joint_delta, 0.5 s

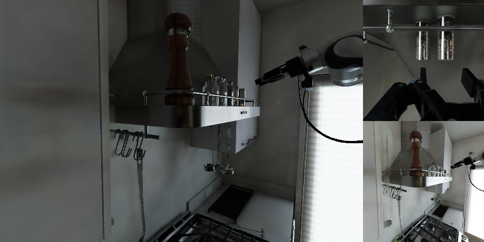R joints 21 -27 -16 -89 17 130 -24, 525 46 904, 86 38 -35, -40 92 1, 53. Camera 11 718 796, 87 -48 -8, -48 -88 0

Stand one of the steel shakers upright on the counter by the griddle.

R466487550466459535556499
